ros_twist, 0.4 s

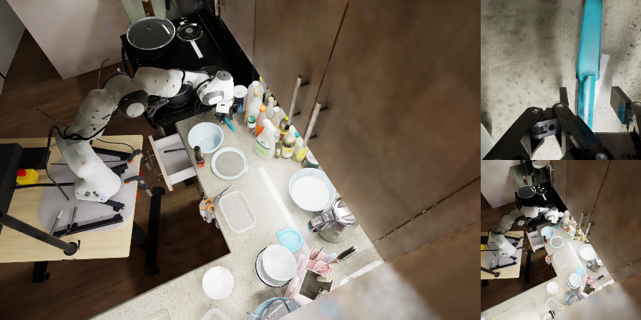R 629 329 23, 0 -2 -100, 85 52 -1, 50. Camera 629 -678 1432, 3 47 -88, 100 -7 0

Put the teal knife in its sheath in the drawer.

twist: {linear: {x: 0.001, y: 0.000, z: -0.010}, angular: {x: 0.00, y: 0.00, z: 0.00}}
gripper: {position: 0.049}
